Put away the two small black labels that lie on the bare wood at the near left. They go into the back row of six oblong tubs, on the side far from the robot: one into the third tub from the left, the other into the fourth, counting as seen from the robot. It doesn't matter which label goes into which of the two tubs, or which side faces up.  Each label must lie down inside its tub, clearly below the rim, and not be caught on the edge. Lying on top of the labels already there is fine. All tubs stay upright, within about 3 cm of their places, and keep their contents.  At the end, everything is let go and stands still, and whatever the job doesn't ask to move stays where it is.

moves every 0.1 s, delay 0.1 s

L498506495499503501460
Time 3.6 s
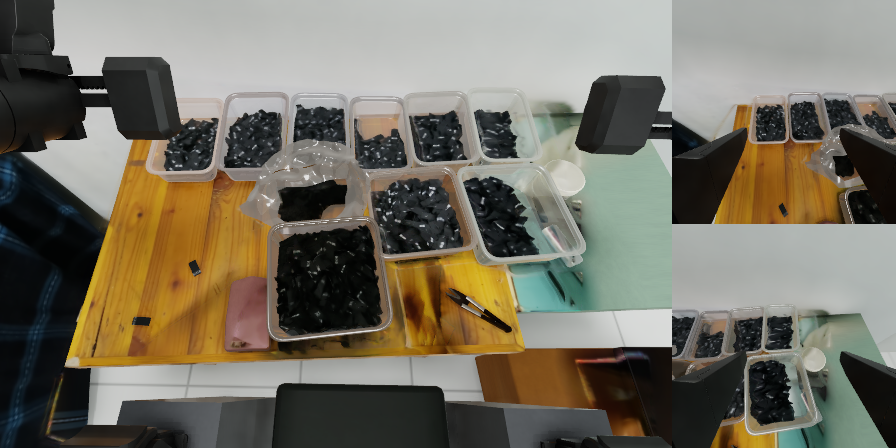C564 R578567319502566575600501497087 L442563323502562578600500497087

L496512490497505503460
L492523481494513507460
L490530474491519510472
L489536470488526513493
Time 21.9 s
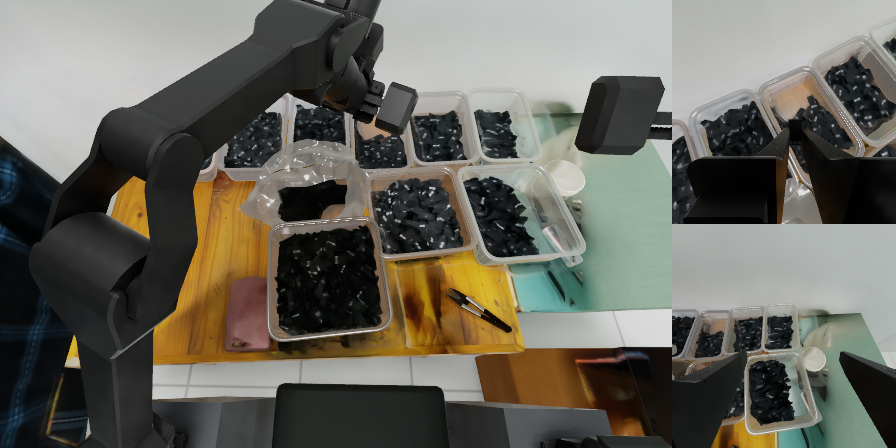C564 R578567319502566575600501497086 L510605360527582550587501452009

L524534529
L514532520
L510525514
L505519509
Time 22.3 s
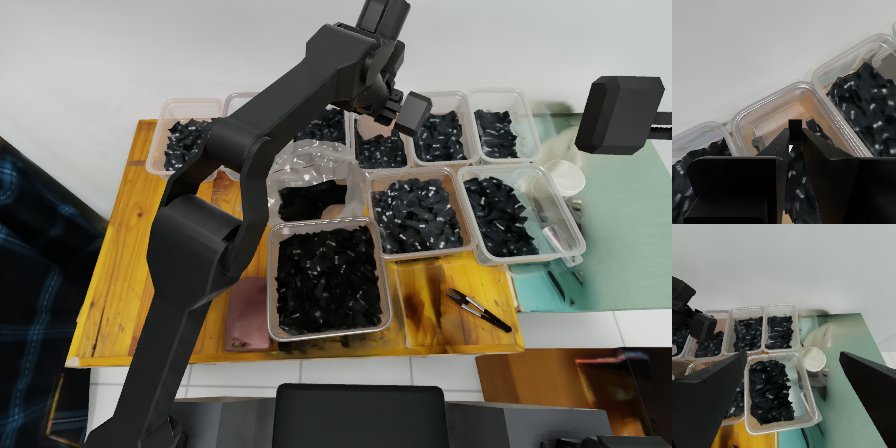C564 R578567319502566575600501497086 L519618371529582550586501449009

L504514507
L503508503
L502504501
L500501501499499500514
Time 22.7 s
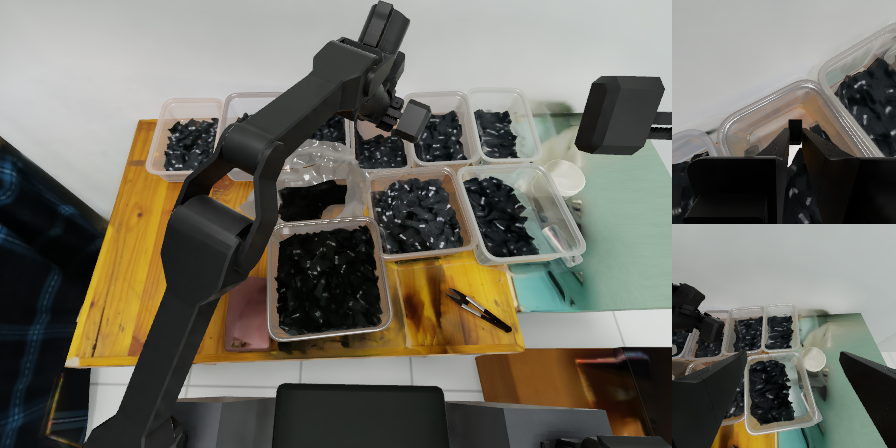C564 R578567319502566575600501497086 L520623373529581551586501449009

L500501501499500501513
L501501500499500501512
hold
hold
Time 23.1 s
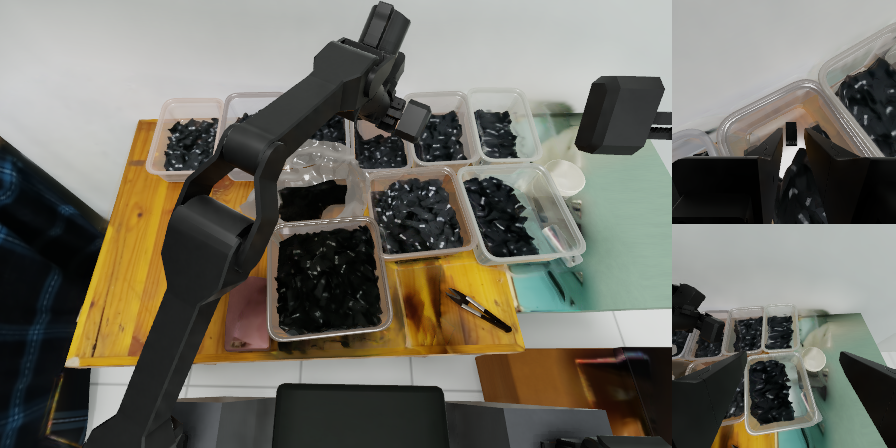C564 R578567319502566575600501497086 L520623373529581551586501449020

hold
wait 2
L497494496500500500500
L495486492
L491474485
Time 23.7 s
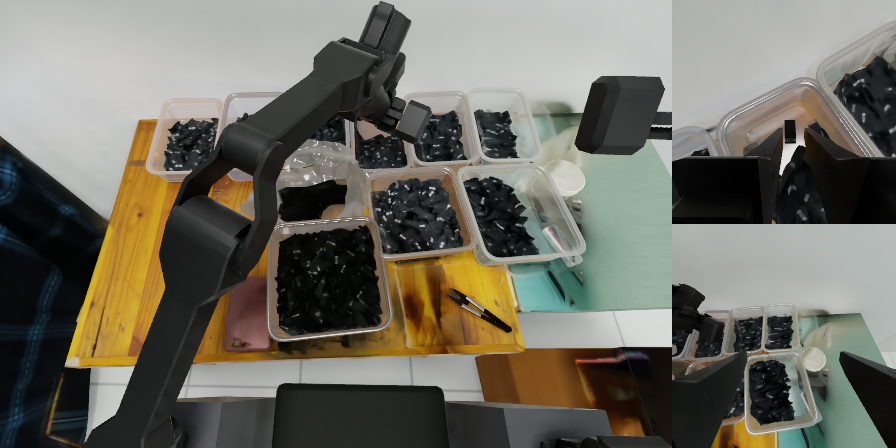C564 R578567319502566575600501497086 L520622371529581550586501449020

L488462481
L488463479500500500540
L489467481500500500540
L492477487500500500526
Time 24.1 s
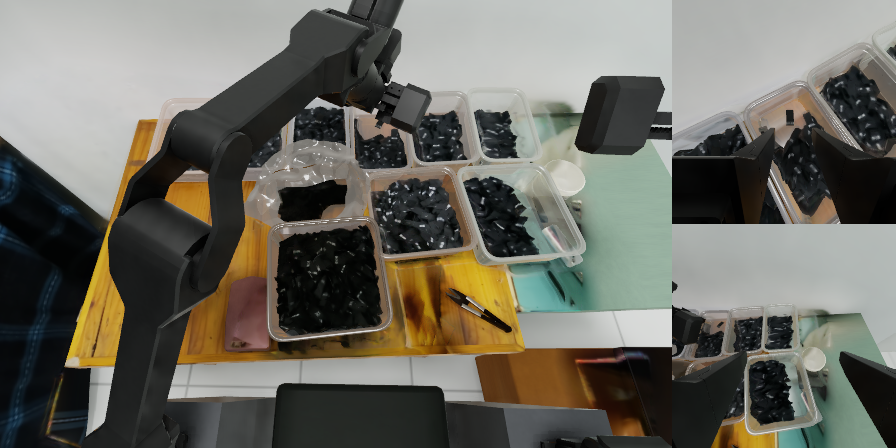C564 R578567319502566575600501497086 L515608365529581551586501449045

L494485491
L498492495
L500499498
hold
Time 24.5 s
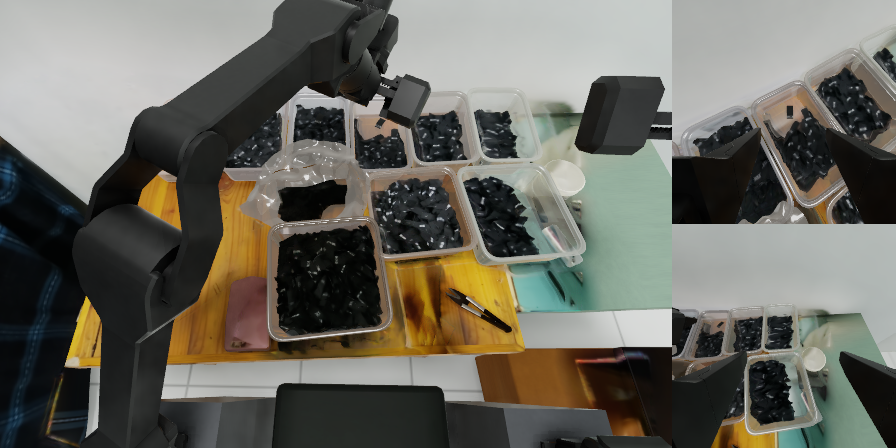C564 R578567319502566575600501497086 L513602362529581551586501450061

hold
hold
hold
hold
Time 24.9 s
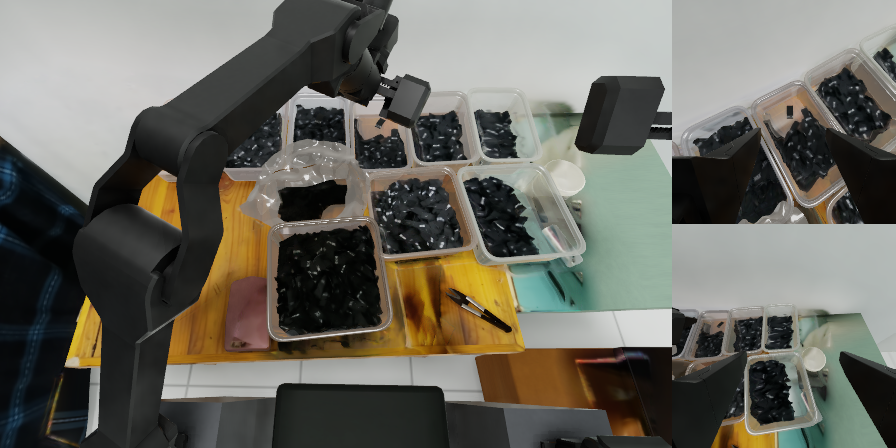C564 R578567319502566575600501497086 L513602362529581551586501450061

hold
hold
hold
hold
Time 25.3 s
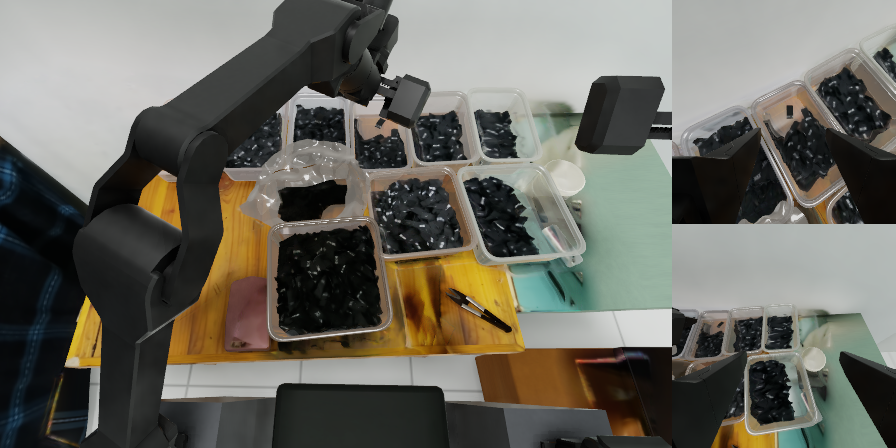C564 R578567319502566575600501497086 L513602362529581551586501450061

hold
hold
hold
hold
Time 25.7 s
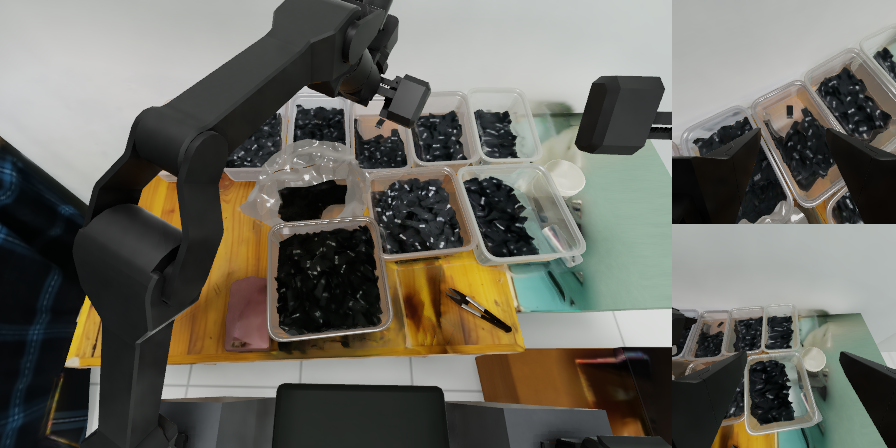C564 R578567319502566575600501497086 L513602362529581551586501450061

done
